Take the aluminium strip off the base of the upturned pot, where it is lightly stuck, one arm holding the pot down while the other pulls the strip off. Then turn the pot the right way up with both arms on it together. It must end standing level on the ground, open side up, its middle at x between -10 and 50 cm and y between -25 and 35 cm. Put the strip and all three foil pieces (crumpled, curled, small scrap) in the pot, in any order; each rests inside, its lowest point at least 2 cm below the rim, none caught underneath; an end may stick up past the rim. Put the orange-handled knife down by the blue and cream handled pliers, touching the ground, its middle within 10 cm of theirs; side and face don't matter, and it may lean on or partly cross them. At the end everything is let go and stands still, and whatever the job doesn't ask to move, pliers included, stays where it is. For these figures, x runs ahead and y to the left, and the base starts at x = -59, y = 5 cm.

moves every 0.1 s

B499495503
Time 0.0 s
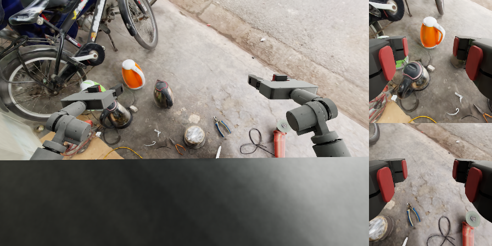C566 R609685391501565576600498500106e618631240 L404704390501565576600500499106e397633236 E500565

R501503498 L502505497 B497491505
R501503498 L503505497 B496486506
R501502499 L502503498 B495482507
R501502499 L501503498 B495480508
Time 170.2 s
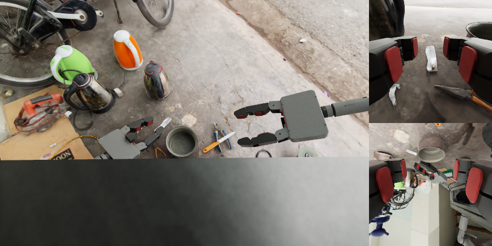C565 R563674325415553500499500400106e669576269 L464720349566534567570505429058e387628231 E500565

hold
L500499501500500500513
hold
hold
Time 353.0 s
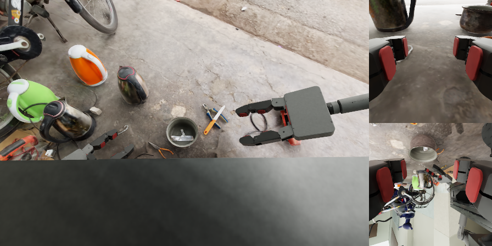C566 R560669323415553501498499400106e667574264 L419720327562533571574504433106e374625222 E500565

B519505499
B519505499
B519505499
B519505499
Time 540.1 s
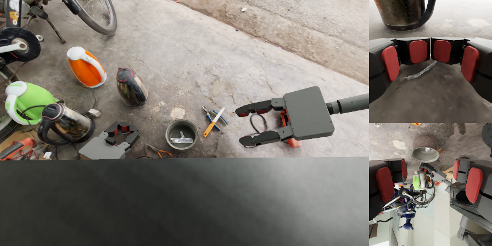C566 R556667319415553500499499400106e664571262 L423725347540540582589504455001e393626216 E500565

L500501504499499500505
L500501503499500500505e496500499
L500502503500500500505
L500500503500499500505
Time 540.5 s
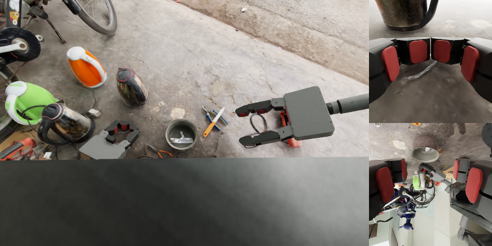C566 R556667319415553500499499400106e664571262 L422725349539540583590504456001e393626217 E500565

L500500503500499500505
L500502503500499500505
L500501504500499500505
L500501503500499500505
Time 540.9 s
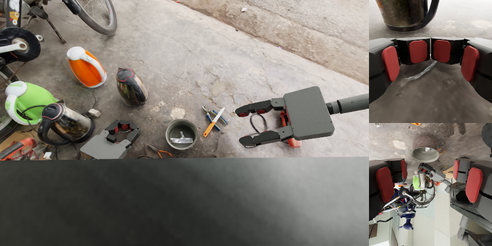C566 R556667319415553500499499400106e664571262 L423725350538540583590504457001e394626217 E500565

L500501503500499501505
L500501503500500500505e495500499
L500501501500500500505e493500500
L499501500500500500505
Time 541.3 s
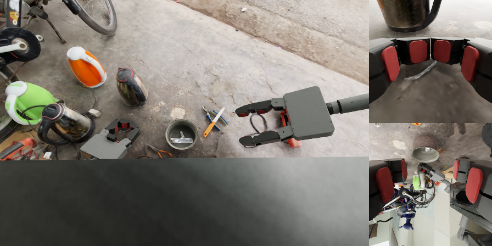C566 R556667319415553500499499400106e664571262 L422725352537540584591504458001e393626218 E500565

L500501500500500500505
L500501500500500500505
L500501500500500500505
L500500500500500500505
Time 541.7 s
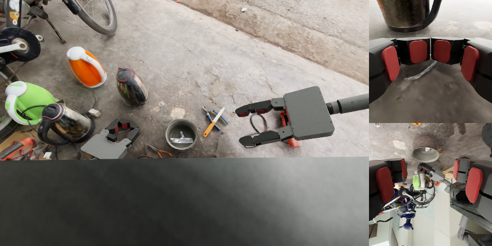C566 R556667319415553500499499400106e664571262 L422725352537540584591504458001e393627218 E500565

L500501500500500500505
L501500500500500500505
L506500503500502500505
L511501505500504500505
L508500504500504500505
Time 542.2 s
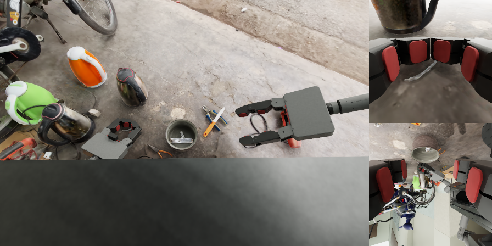C566 R556667319415553500499499400106e664571262 L425725353540540582589504455001e392627220 E500565

L509500503500504500505
L512500504500505500505
L510500504500503500505
L510501504500504500505
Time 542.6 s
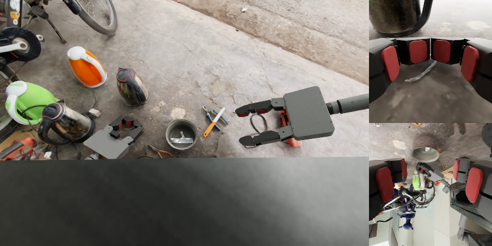C566 R556667319415553500499499400106e664571262 L429725354545540580586505450001e389627223 E500565

L512501504500506500505
L509500503500505500505
L503496502500501500505
L500492500500500500505
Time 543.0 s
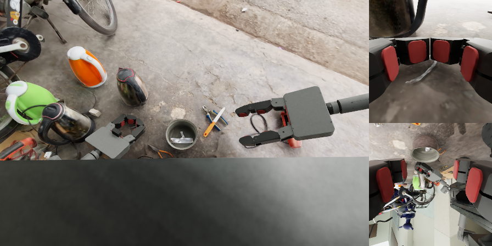C566 R556667319415553500499499400106e664571262 L432723356548540578584505445001e387627226 E500565

L500487500500500500505
L500486499499500500505
L496491498500501501540
L493497498502502501540
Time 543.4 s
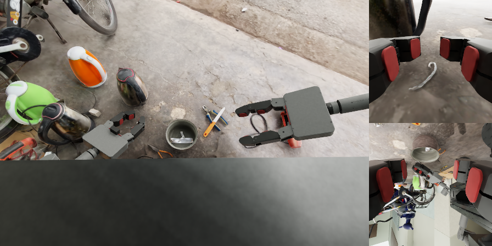C566 R556667319415553500499499400106e664571262 L431718356549540577583505445039e384627221 E500565

L492499499502502501540
L493498499502501500540
L493499499501501500540
L494498500501502500527
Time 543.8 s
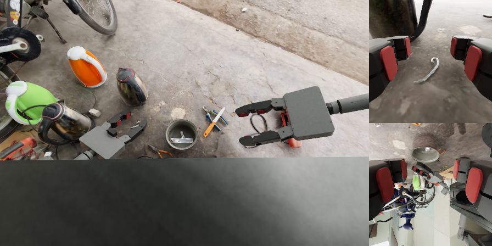C566 R556667319415553500499499400106e664571262 L428719354551539577582506443102e383626222 E500565

L496499500501501501512
L497500500501501501500
L496502499
L497501500501501500500
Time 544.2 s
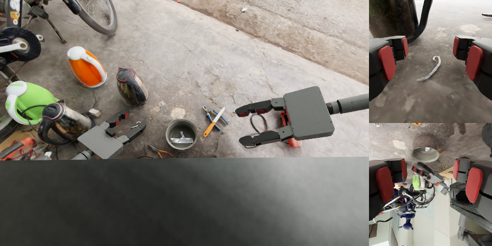C566 R556667319415553500499499400106e664571262 L427719354552539576581508442106e382626223 E500565

L496501500
L497500500
L497500500501501500500
L497501499
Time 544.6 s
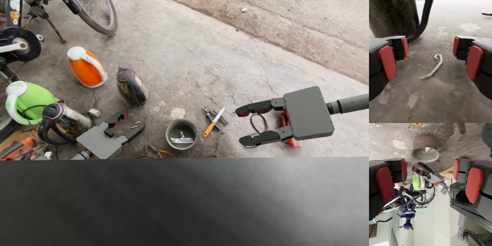C566 R556667319415553500499499400106e664571262 L425719354552538576580508441106e381626225 E500565

L496501500501501500500
L497501500
L497500501501501500500
L497500500
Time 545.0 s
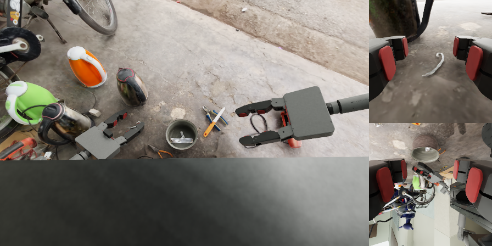C566 R556667319415553500499499400106e664571262 L424720353553537576579509440106e380626228 E500565

L496500500501501500500
L497501500
hold
hold
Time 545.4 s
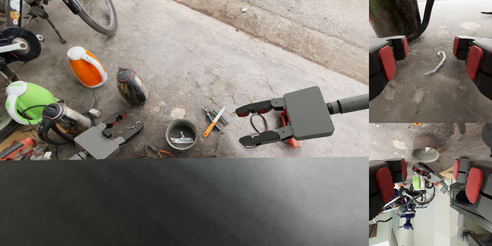C566 R556667319415553500499499400106e664571262 L423720353554537576579509439106e379626229 E500565

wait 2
L499500501
L498501502
L498502502
L497502503
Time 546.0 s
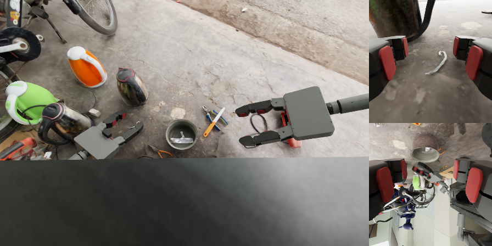C566 R556667319415553500499499400106e664571262 L422721354554537576579509439106e378626231 E500565

L497502503
L498501503
L498501502
L498502501
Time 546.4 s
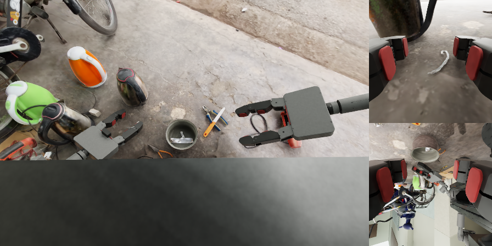C566 R556667319415553500499499400106e664571262 L422721355554537576579509439106e378626233 E500565

L499502501
L500502501
hold
L500501500
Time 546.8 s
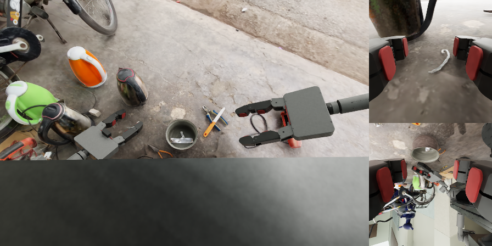C566 R556667319415553500499499400106e664571262 L421722355554537576579509439106e378626234 E500565

L500502500
L500502500
L500501501
L500500500
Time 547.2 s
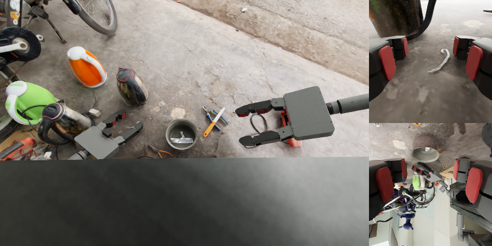C566 R556667319415553500499499400106e664571262 L422722355554536576579509439106e378626235 E500565

hold
hold
hold
hold
L500500500
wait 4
L497500503
L494500505
L493500506500497500500
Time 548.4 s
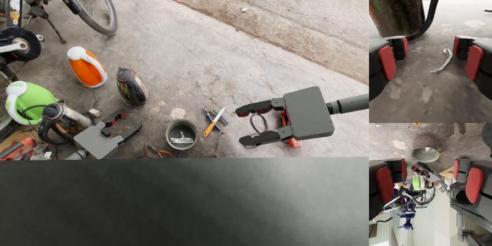C566 R556667319415553500499499400106e664571262 L420722356553537576579509440106e377626236 E500565

L493500506500494500500
L494500505500494500500
L494501503500494500500
L493501504500493500500
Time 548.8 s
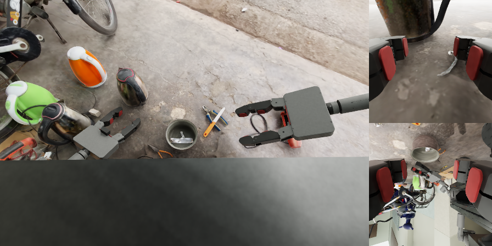C566 R556667319415553500499499400106e664571262 L417722359546536581584510447106e381626232 E500565

L494501504500494500500
L497501502500496500500
L497501502500496501500
L495500502500496501500
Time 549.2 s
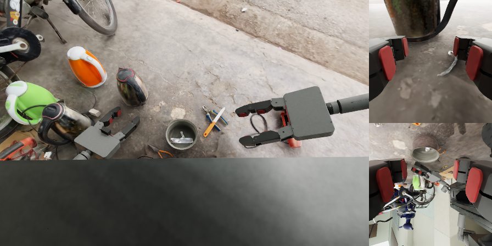C566 R556667319415553500499499400106e664571262 L415722361541536584588510453106e385627229 E500565

L496500502500496500500
L496501502500496500500
L496501502500497500500
L496500501500497500500
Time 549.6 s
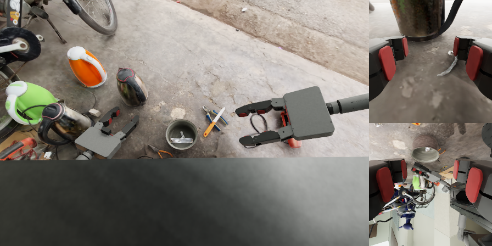C566 R556667319415553500499499400106e664571262 L413722362536536586590510458106e388627228 E500565

L497500501500497500500
L497501501500497500500
L497501502500497500500
L497500502
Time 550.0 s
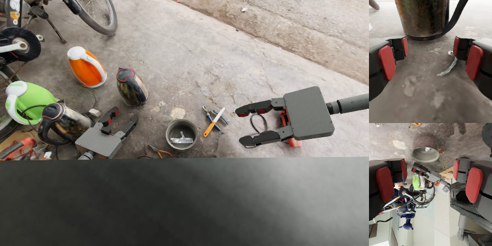C566 R556667319415553500499499400106e664571262 L412722362533536587592510461106e391627226 E500565

L497500502500497500500
L497500501
L497501500500497500500
L497501501
